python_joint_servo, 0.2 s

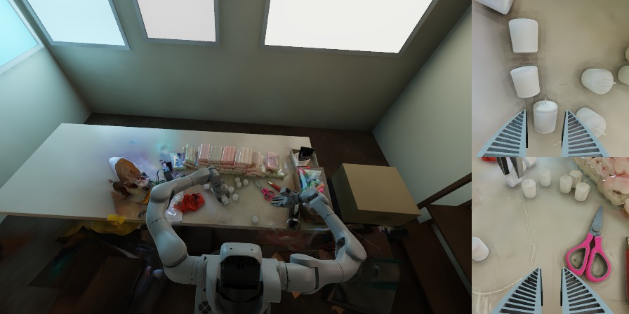R joints -25 -70 -37 -99 29 -28 54, 516 -232 71, 23 55 -80, 92 -38 0, 28. L joints -31 41 105 -85 -174 12 59, 529 109 41, 4 -18 -98, 55 -82 17, 54. Camera -114 29 1327, 63 1 -78, 6 -100 3
right.servo_j([-0.440, -1.227, -0.651, -1.723, 0.506, -0.488, 0.949])
right.gripper.move(0.028)
left.servo_j([-0.545, 0.715, 1.832, -1.488, -3.039, 0.205, 1.030])
left.gripper.move(0.054)

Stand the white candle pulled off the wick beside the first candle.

right.gripper.move(0.030)
left.servo_j([-0.539, 0.709, 1.835, -1.479, -3.037, 0.209, 1.024])
